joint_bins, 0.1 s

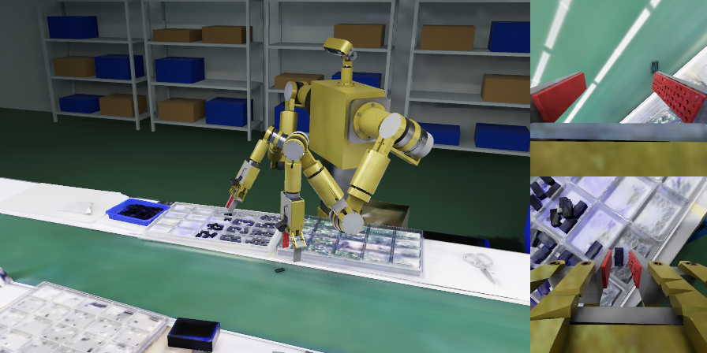R joints -80 106 -160 108 -26 -114 -123, 443 -126 54, 50 0 -87, 0 -100 0, 24. L joints -121 -83 108 -117 -26 143 -33, 408 429 113, 0 -1 -100, -1 -100 1, 83. Camera 958 1672 870, -33 -88 -34, -94 35 0

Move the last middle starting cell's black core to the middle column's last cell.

127 126 128 128 128 130 128 77 128 128 128 128 128 128 128 255
